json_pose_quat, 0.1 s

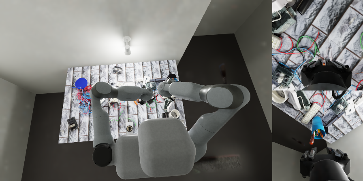R 478 -271 318, 47 -41 -78, 71 70 6, 39. L 377 -37 71, -1 1 -100, -58 82 1, 11. Camera 53 41 1354, 33 -1 -94, -7 -100 -1
{"right": {"position": [0.478, -0.271, 0.318], "rotation": [0.313, 0.371, 0.869, -0.100], "gripper": 0.039}, "left": {"position": [0.377, -0.037, 0.071], "rotation": [0.002, 0.303, -0.953, -0.005], "gripper": 0.011}}

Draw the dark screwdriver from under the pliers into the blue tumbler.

{"right": {"gripper": 0.040}, "left": {"position": [0.382, -0.004, 0.113], "rotation": [0.001, 0.300, -0.954, -0.001], "gripper": 0.029}}
